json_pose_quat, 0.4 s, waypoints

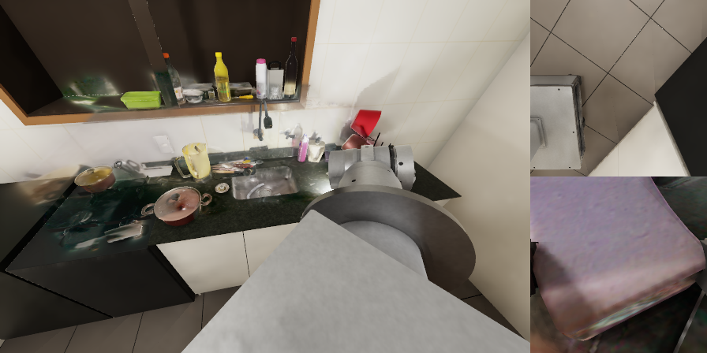R 282 -1147 33, 77 -6 -64, -8 -100 0, 72. L 479 534 231, 0 2 -100, 100 -2 0, 96. Base. Head -48 41. Camera 40 -45 799, 51 -55 -66, -74 -67 0
{"right": {"position": [0.282, -1.147, 0.033], "rotation": [0.017, 0.905, -0.037, 0.424], "gripper": 0.072}, "left": {"position": [0.479, 0.534, 0.231], "rotation": [0.007, -0.715, -0.699, -0.009], "gripper": 0.096}, "base": [0.000, 0.000, 0.000], "head": [-0.830, 0.722]}

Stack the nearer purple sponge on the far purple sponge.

{"right": {"position": [0.281, -1.138, 0.052], "gripper": 0.068}, "head": [-0.827, 0.720]}
